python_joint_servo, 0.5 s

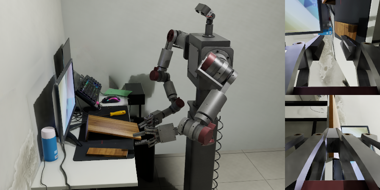R joints -72 93 -8 -53 -91 65 44, 339 -3 -3, 72 69 0, 0 0 100, 0. L joints 54 54 38 -112 50 115 -38, 395 329 85, 97 -8 -21, -20 6 -98, 34. Camera 520 1773 856, -10 -93 -34, -99 11 0
right.servo_j([-1.260, 1.622, -0.133, -0.927, -1.580, 1.142, 0.761])
right.gripper.move(0.000)
left.servo_j([0.938, 0.948, 0.667, -1.953, 0.873, 2.015, -0.671])
left.gripper.move(0.034)

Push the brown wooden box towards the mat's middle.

right.servo_j([-1.244, 1.612, -0.127, -0.940, -1.569, 1.130, 0.757])
left.gripper.move(0.035)
